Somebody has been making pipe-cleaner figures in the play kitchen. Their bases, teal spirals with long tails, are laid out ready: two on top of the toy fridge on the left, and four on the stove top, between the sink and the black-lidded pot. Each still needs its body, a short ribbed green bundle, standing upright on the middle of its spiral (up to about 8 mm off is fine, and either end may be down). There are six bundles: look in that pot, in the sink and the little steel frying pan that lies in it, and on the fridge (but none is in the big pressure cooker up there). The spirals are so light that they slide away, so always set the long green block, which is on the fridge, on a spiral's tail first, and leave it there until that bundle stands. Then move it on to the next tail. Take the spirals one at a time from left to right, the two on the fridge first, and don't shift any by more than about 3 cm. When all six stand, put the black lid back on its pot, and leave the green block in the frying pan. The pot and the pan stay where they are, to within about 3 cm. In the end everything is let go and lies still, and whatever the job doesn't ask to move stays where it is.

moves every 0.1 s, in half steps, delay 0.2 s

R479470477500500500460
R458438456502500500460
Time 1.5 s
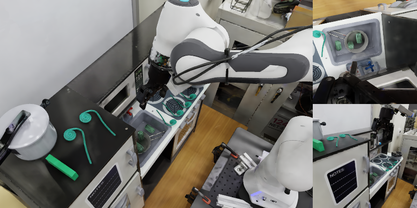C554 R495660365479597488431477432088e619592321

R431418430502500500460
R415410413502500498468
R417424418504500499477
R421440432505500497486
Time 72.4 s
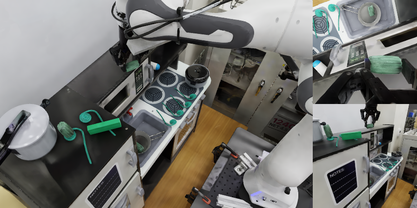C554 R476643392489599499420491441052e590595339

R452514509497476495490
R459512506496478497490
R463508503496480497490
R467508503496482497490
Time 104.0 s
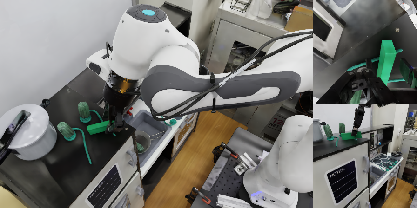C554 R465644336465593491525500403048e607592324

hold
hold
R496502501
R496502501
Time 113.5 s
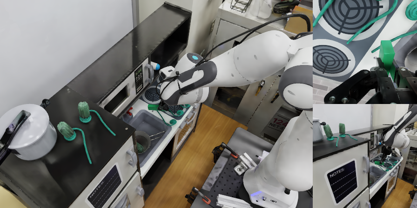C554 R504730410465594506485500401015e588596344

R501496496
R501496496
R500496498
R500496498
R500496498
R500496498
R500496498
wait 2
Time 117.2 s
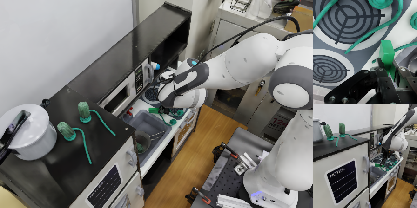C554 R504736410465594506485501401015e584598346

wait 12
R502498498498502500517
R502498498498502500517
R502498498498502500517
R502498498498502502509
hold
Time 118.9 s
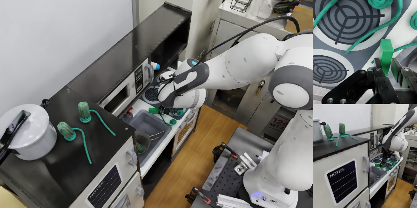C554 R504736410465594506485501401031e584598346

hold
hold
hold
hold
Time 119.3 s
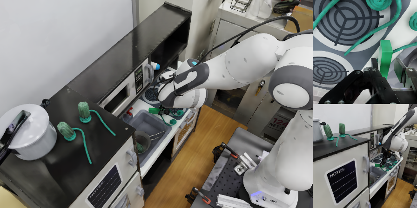C554 R504736410465594506484500401032e584598346

hold
hold
R498490498
R498480500
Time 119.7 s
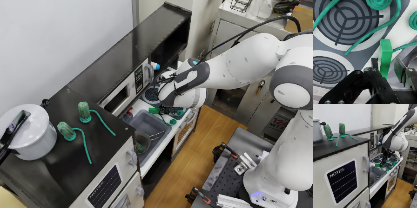C554 R505736410465593505484499401032e585598346

R500464500
R502450500
R502440472498512498508
R502434442496524497508
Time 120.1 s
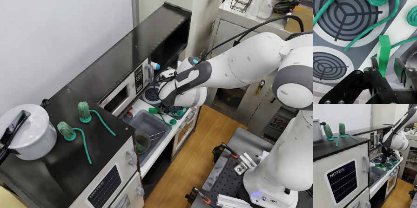C554 R504732410464593505485499401032e587597344

R492448414496532497506
R482462398496534499500
R480478416498528500500
R468496427500526500500
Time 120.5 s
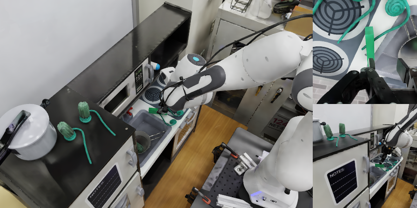C554 R503724401466594506473497404040e594594339

R457512435500528500500
R453518445500526500500
R443528443500526502500
R433536446500528502500
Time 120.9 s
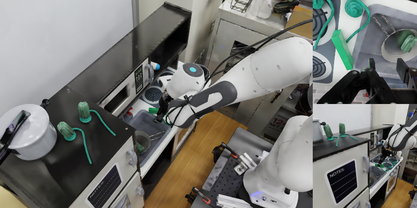C554 R499723389468594508461495408039e597593336

R438538455502524502500
R432548454500524502500
R426550455500522502500
R421550457500522502500
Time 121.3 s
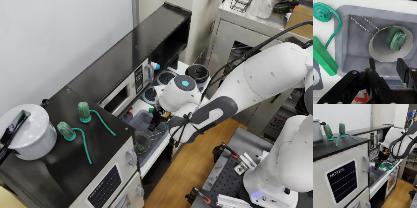C554 R493727380469594511451494413039e592594336

R435540473500516502500
R443544488499514504500
R454548499499512504500
R457550502502512502500
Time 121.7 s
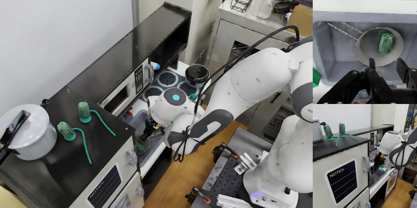C554 R486732374471595512443493418039e586596337

R460548500502510502500
R460544498502508502500
R462538499502506502500
R464534501502506502500
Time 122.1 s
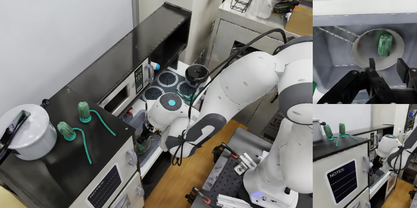C554 R484737373471595513439492421039e580598338

R465530501503506505500
R466530499503504505500
R468530499504504503500
R470526500
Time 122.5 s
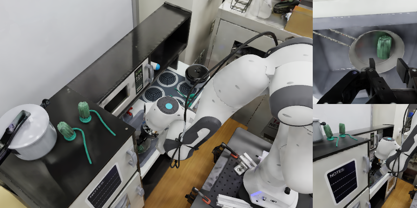C554 R483740373471595513437492423039e577600338

R471520502
R473516502
R475512503
R477512503
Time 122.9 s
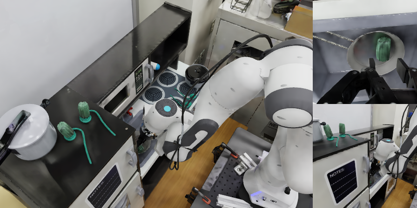C554 R482741373472595514436492423039e575601337

R480512501
R486510500
R492506501
hold
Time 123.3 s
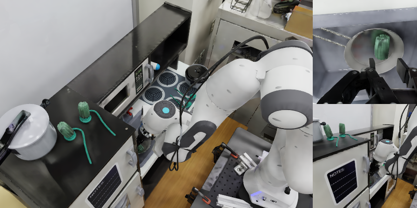C554 R479743373471595515436493423039e573602337

hold
R502496500
R504496499
R504496499
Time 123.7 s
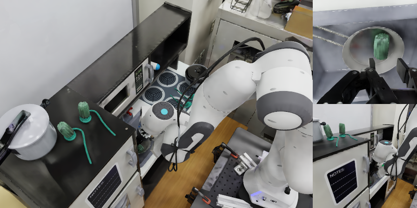C554 R479743373471594515436493423039e571602337

R504496499
R504496499
R504496499
R504496499
R504496499
R504496499
R504498499
R504498499
R506500499
R506500499
R504500499
hold
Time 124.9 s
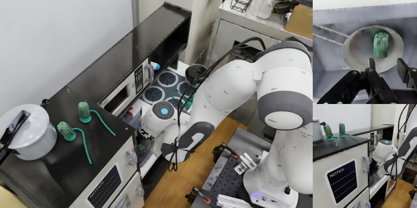C554 R479743373471594515436493423039e572602337

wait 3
R498510500
R494518499498502500500
R492526499
R488534498
R486542502
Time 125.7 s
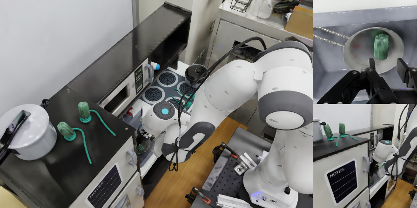C554 R479743373471594515436493423039e571602337

R481548503
R477550507
R475548509
R474544510
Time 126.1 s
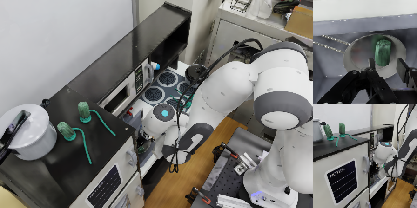C554 R480747372472595515436493423039e569604338

R475534509
R475530509
R475530507
R475530507
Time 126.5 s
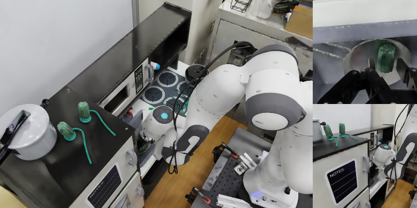C554 R480751373472595515436493423039e566606339

R475534507
R477530507
R477524507
R477518507
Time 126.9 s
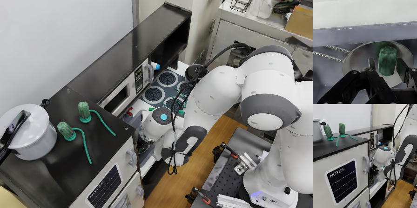C554 R479754373472595515436493423039e564607340

R477516505
R479514505
R479514503
R483514504
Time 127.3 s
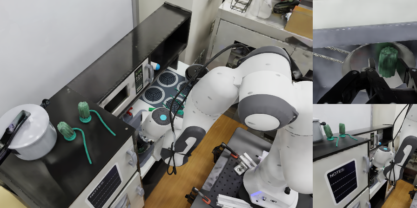C554 R479754374472595515436493423039e563608340

R487512504
R493508503
hold
hold
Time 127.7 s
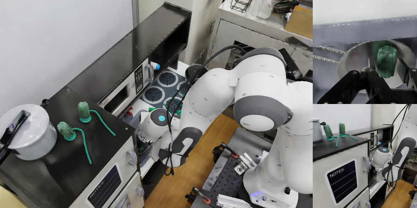C554 R477756374471595515435492424039e561610341

R502494498
R502494498
R504494499
R504494499
R504494499
R504494499
R504494499
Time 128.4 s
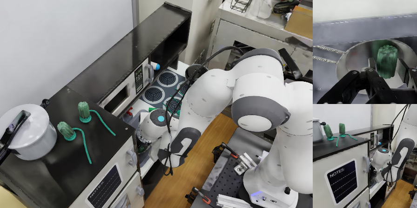C554 R476757374471595515435492424039e560610341

R504496499
R504496499
R506498499
R506500499
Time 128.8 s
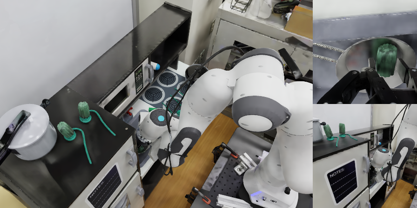C554 R476756374470594515436492424039e561610341

R506502499
R506502499
hold
hold
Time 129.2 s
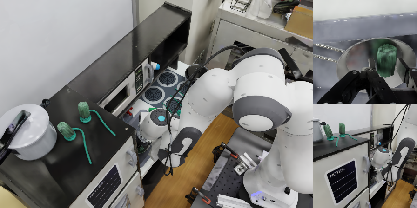C554 R477756374471594515436492424039e561610341

hold
hold
hold
R500500500500502500461
R500500500500502500461
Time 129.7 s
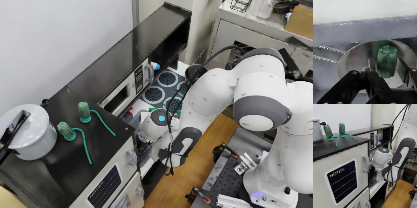C554 R477756374471595515435492424039e561610341

R500500500500502500464
R500500500500500500473
R498500500500500500481
R500500500500500500481
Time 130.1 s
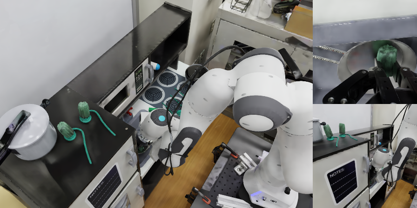C554 R477756374471595515435492424019e561610341

R500500500500500500481
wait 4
R500484500
R500470500
R500446500
R502428498
R514424500488510498490
R528428502474518496490
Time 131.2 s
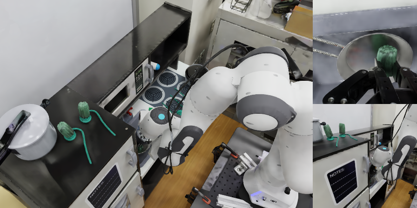C554 R476751374470594515435491425019e565607341

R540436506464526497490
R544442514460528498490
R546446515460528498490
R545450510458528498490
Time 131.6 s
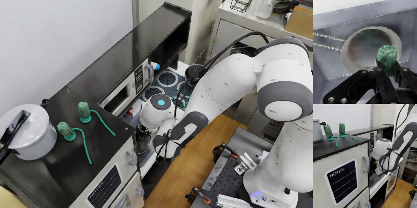C554 R480741375473596503426481436010e575601343

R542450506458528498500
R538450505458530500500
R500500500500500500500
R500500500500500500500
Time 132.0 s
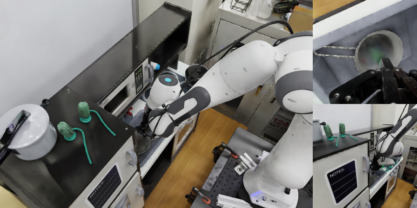C554 R488734376474595486417470454000e583598344

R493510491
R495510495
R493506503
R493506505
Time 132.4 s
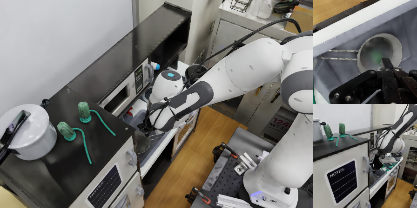C554 R489733376474596486418471452000e585597343

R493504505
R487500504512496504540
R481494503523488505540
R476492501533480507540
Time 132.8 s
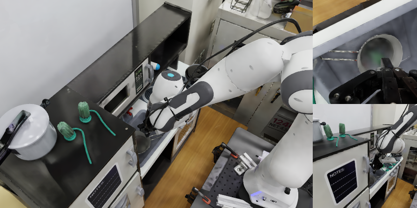C554 R488733376474596487418471452003e585597343

R473490494539476508539
R469490492541474508530
R468490496541474508522
R467494503539476508513
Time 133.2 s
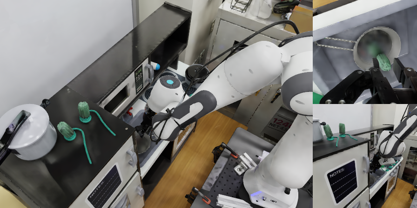C554 R484732376471596500425478437037e584597341

R466500509535476509500
R462508515533478509500
R457516516531478508500
R457526516523484505500
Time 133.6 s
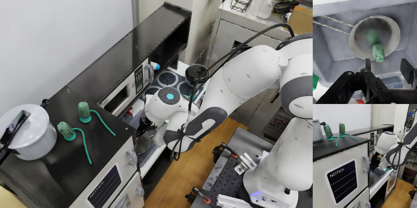C554 R480731377467593515435489425051e582598340

R458530514518488505500
R458530514514490504500
R462528515510492503500
R466526515510494503500
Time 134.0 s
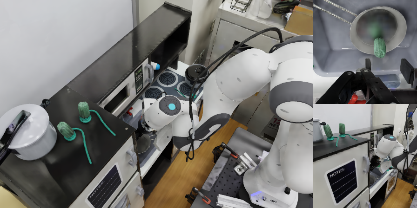C554 R477734378464591522441496420051e578599339

R467522516510494503500
R468522514510494503500
R470520512508494503500
R473516508506494501500
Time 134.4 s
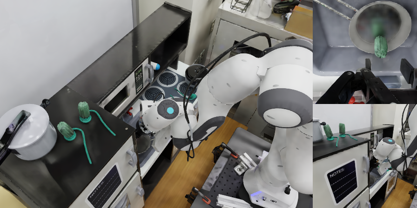C554 R475736380463590524442498418051e573602338

R477512509506496501500
R481506507504496503500
R483504506
R483504506
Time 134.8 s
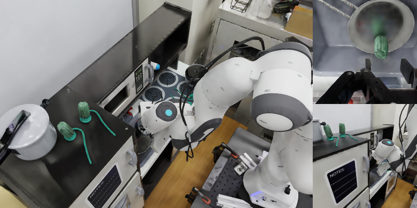C554 R474738380462589525443499418051e570603337

R485504506
R487504506
R491504505
R494504501
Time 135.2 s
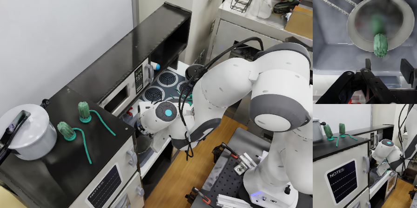C554 R472738381461589525444499417051e569604337

hold
hold
hold
hold
